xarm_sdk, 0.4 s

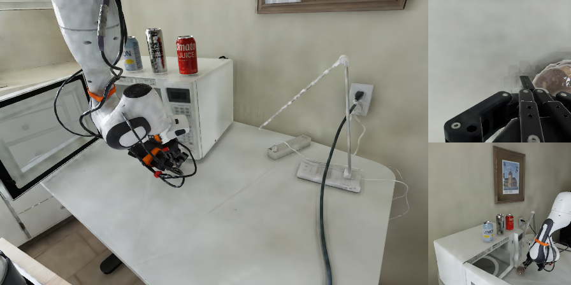R 560 69 24, 39 4 -92, 9 99 8, 0. Camera 10 -386 504, 76 42 -49, 46 -89 -5
arm.set_servo_cartesian([560.0, 69.5, 23.5, 174.9, 22.3, 172.9])
arm.set_gripper_position(0)

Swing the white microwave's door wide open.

arm.set_servo_cartesian([552.9, 64.3, 45.1, 174.9, 22.1, 173.0])
